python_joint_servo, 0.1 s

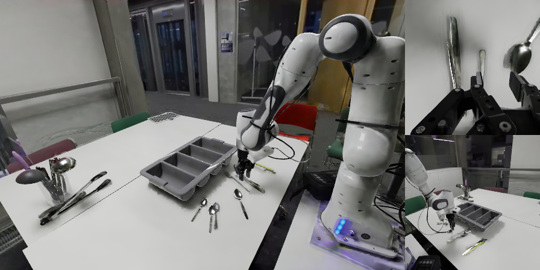R joints -4 6 1 -153 4 159 11, 409 -25 85, -2 2 -100, 30 95 1, 40. Camera 74 717 689, 56 -71 -42, -80 -60 -6
arm.servo_j([-0.072, 0.109, 0.013, -2.676, 0.070, 2.773, 0.193])
arm.gripper.move(0.040)

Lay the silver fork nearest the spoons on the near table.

arm.servo_j([-0.075, 0.168, -0.009, -2.644, 0.046, 2.812, 0.223])
